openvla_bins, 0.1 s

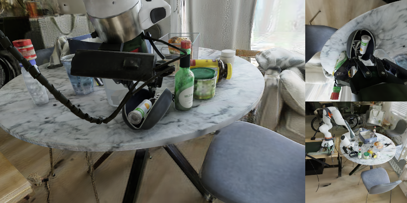R -25 -24 469, 17 61 77, -95 -11 30, 44. Camera 262, -6 -89 -46

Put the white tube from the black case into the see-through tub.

128 128 128 128 128 128 144
